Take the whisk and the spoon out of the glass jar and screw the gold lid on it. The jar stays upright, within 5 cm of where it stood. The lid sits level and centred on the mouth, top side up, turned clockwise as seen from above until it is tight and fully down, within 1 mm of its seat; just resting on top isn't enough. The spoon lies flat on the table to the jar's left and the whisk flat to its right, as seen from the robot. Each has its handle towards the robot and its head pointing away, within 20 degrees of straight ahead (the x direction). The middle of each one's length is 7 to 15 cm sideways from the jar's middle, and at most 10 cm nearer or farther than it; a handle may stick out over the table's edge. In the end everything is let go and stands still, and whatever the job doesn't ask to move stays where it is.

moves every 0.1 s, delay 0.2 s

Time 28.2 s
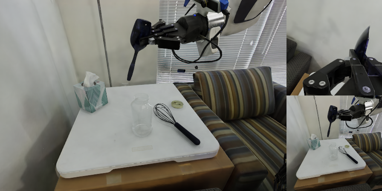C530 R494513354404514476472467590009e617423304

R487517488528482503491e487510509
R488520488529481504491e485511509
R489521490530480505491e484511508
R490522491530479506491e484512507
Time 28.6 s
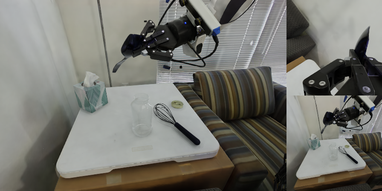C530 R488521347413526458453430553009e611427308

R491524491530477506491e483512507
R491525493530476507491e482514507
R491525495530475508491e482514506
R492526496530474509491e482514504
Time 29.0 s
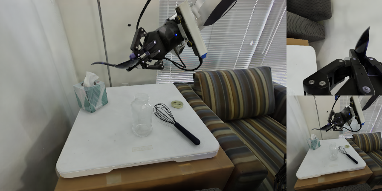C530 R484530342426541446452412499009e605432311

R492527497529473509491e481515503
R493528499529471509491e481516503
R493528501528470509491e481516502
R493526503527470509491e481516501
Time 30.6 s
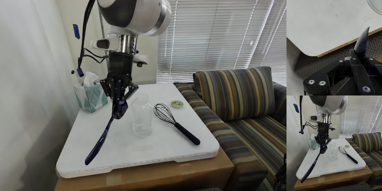C530 R473566346487596474594503466009e577455309

R487508508513475501491e489513493
R488507508512476500491e490512493
R488506506511477500491e491511493
R489504505510480499491e492510494
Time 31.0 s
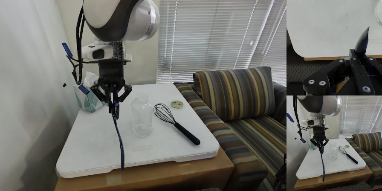C530 R469570349493599490599507507009e573460306

R490503505509483499491e493509495
R491502504507485499491e494508495
R491503503506487499491e495507496
R493502502505490499491e496506496
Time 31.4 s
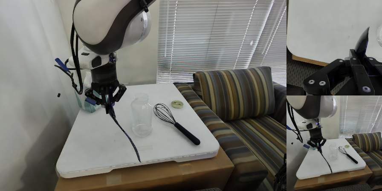C530 R465571351496600501594503534009e570463304

R495501502504493500491e497504497
R497501501502496500491e498502498
R498501501e499501499
hold
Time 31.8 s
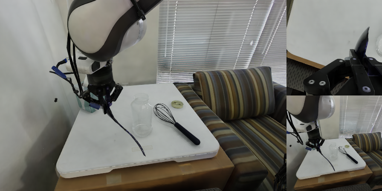C530 R463572352497600507588499548009e568466302

hold
hold
hold
hold
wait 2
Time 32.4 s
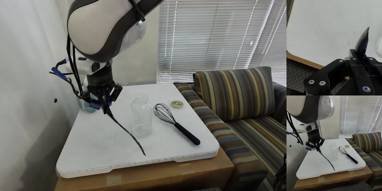C530 R463572352497600508587499549009e568466302

hold
R500515500
R500530500
R499526500
R498523501
R499521500
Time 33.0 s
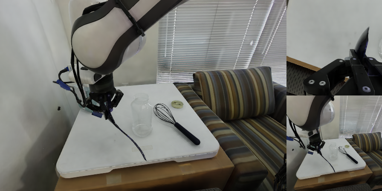C530 R463580352497600508587499549009e567470303

R499523500
R498521501
R499514501
R500510500
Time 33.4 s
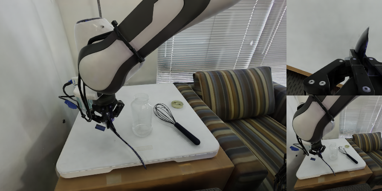C530 R463589352497600508587499549009e565476303

R499512500
R499510500
R499513500
R499510500
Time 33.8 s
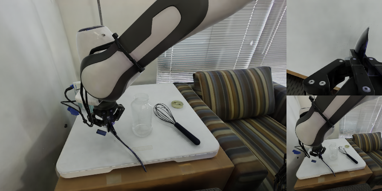C530 R463594352497600508587499549009e565479304

R499508500
R499507500
R499509500
R500510500
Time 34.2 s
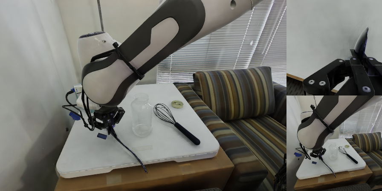C530 R463597352497600508587499549009e564482304

R500509500
R500507500
R499505500
R500503500
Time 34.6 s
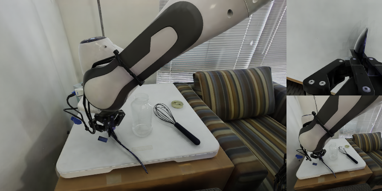C530 R463600352497600508587499549009e564484304

hold
hold
hold
R500501500500500501540
R500500500500500501540
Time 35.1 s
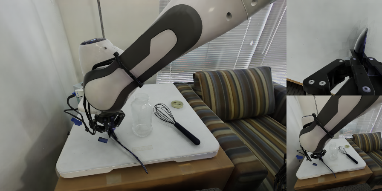C530 R463601352497600508587499549009e564485304

R500499500500500500540
R500497500500500500540
R500498500500500500540
R500500500500500500540
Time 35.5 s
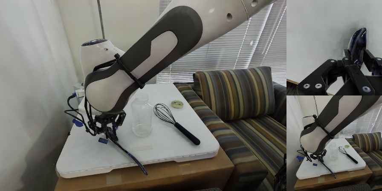C530 R463601352496600508587499549034e564485304

R500500500500500500539
R499500500500500500529
R500500500500500500520
R500500500500500500510
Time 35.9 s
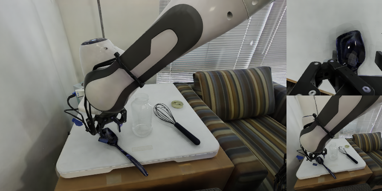C530 R463601352496600508587499549072e564485304

hold
hold
hold
R500483500500501500500
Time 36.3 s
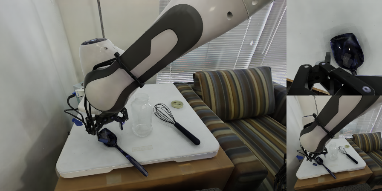C530 R463600352496600508587499549087e564483304

R500465500499502500500
R502447499499503499500
R503444498499503499500
R504446500499503500500
R506446502499504500500
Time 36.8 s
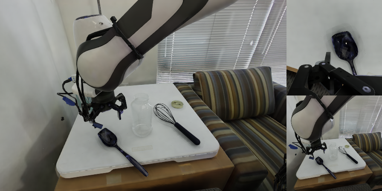C530 R462584352497600508589499546087e566474303

R517449510499506499500
R525453515499507499500
R528471519499506500500
R528484518499505500500
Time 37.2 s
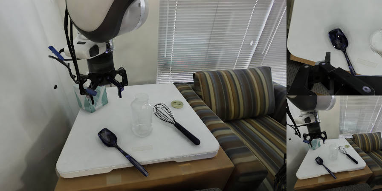C530 R466561355498600507592499539087e571460302

R527492518499505500500
R517493512499503500500
R518495512499503500500
R523500515499504500500
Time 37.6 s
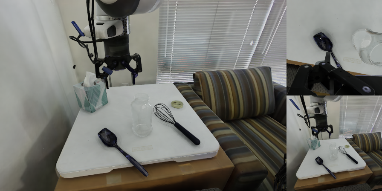C530 R477554363498600506595500532087e577451304

R530500522499505500500
R521498515499503501500
R518499511499503500500
R522501514499504500500
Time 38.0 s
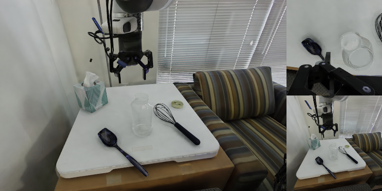C530 R487553371499600505597500526087e582447306

R530499523499505500500
R521498516500503501500
R518500511500503501500
R522502514499504500500
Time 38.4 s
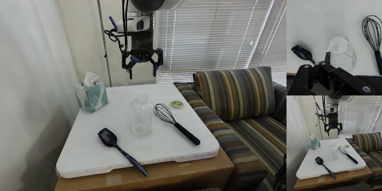C530 R497553378500600504598500520087e586444308

R531501523499505500500
R521499516499503500500
R517502510499503500500
R520506514499504500500
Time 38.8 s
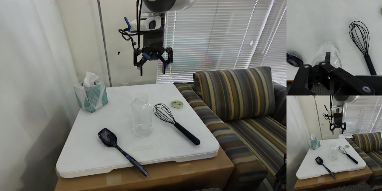C530 R507553385500600504599500514087e589442310

R530508523499506501500
R520505515500504501500
R516509510500503500500
R518513512499504500500
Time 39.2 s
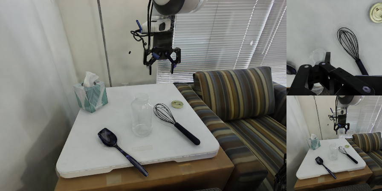C530 R516556392500600503600500508087e592441312

R526518521499505500500
R517513515500503501500
R512515509500503501500
R514520510499504500500
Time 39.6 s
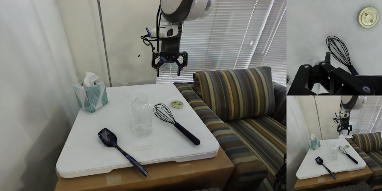C530 R525562398501600502600499502087e593443315

R522527517499505500500
R513518513500503501500
R509517508500503501500
R511521508499504500500
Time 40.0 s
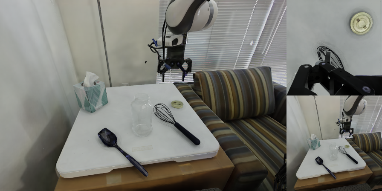C530 R532570403501600501600499496087e593447319

R516530513499504500500
R510522512500503500500
R506514507500503500500
R506512505
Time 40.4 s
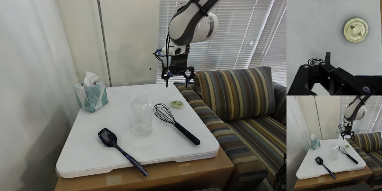C530 R537580407501600500600499491087e592451323

R509515507500502500500
R506513507
R503508505500501501500
R502506504
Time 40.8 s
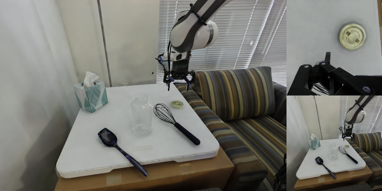C530 R540586409501600500599499488087e592455326

R504506504500501501500
R503506503500502500500
R502506503
R502506503
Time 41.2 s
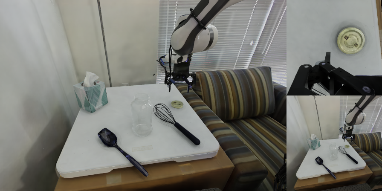C530 R542589411501600500599499486087e592457327

R502504503
R501501502e504501504
Re504500503
hold
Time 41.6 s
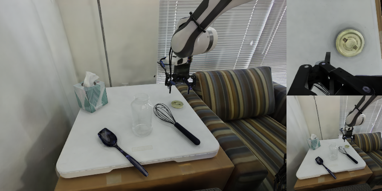C530 R542591411501600500599499485087e592458328

hold
hold
hold
hold
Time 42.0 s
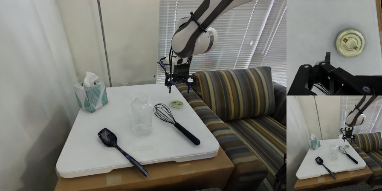C530 R542591411501600500599499485087e593458329

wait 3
R501514500499500500492
R500525500500501500492
R499528501500500501494
R497520501
R498512501
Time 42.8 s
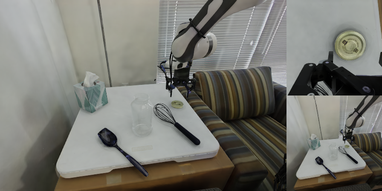C530 R543597411501600500599499485079e592461330

R499512502
R498513501
R498509501
R498507501
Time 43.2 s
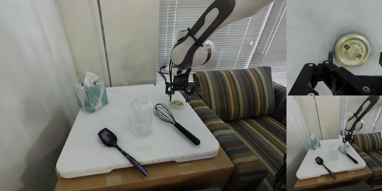C530 R543603411501600500599499485079e591466332

R498507501
R498509501
R499509501
R499505501
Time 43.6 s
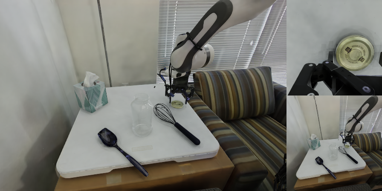C530 R543606411501600500599499485079e591468332

R498502501500500500460
R498500500500500500460
R499501500500501500460
R500502500500501500460
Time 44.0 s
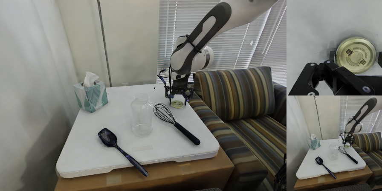C530 R543607411501600500599499485071e591469333

R500502500500500500460
R500502500500500500460
hold
hold
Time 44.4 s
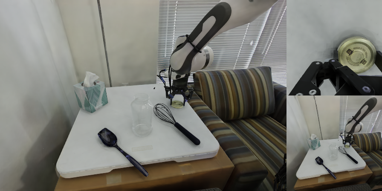C530 R542607411501600500599499485065e591468332

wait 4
R499488499
R498474497
R492456491500503500490
R488449485499505499490
R486449481500506499490
R487449482500506499490
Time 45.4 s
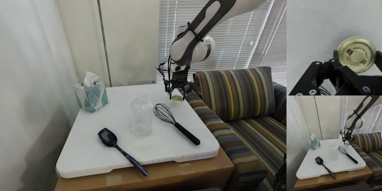C530 R540595410500600500598500482065e592461329

R488449482500506499490
R486448482500506499490
R481453477500506500490
R478458473500507500490
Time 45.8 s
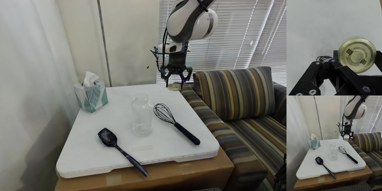C530 R533574403500600499596499473065e592448320

R478472473500506499490
R480483476500504499490
R480489477500504499490
R488491486
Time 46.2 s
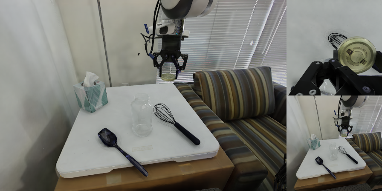C530 R522559392500600499594499465065e593440312

R486493484500502500490
R483497481500503500490
R475498473500504500490
R483498482
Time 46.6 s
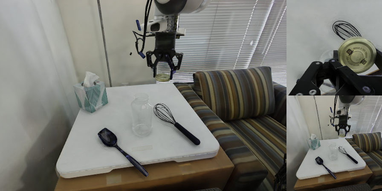C530 R515556385501600499592499461065e591439308

R486498486501502500490
R482499483500503500490
R474499474500503500490
R482500482
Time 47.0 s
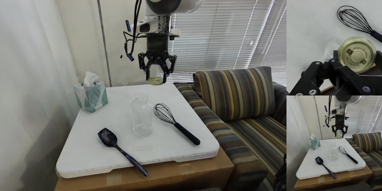C530 R507556376500600499591499458065e589439305

R490499490500502500490
R490498491
R487498486500502500490
R489499489
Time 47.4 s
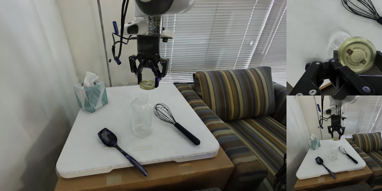C530 R500556369500600499589499455065e586440303

R494499494
R495499496
R495499494500501499490
R495499494
